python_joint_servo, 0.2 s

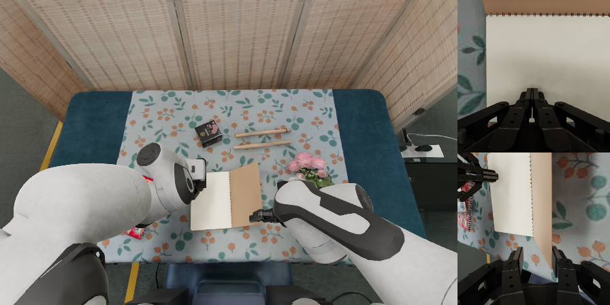R joints 42 -18 -34 -170 56 149 -87, 302 -114 119, 2 59 -81, 0 -81 -59, 34. L joints -10 17 -9 -144 -41 163 64, 434 87 30, 0 -26 -97, -100 -2 0, 1. Camera 194 -26 878, 41 0 -91, -3 -100 -1
right.servo_j([0.735, -0.318, -0.598, -2.968, 0.979, 2.604, -1.515])
right.gripper.move(0.034)
left.servo_j([-0.181, 0.302, -0.160, -2.519, -0.723, 2.837, 1.121])
left.gripper.move(0.001)

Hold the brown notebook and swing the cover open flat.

right.servo_j([0.787, -0.112, -0.763, -2.885, 1.142, 2.459, -1.809])
left.servo_j([-0.183, 0.316, -0.154, -2.509, -0.710, 2.834, 1.121])
left.gripper.move(0.000)
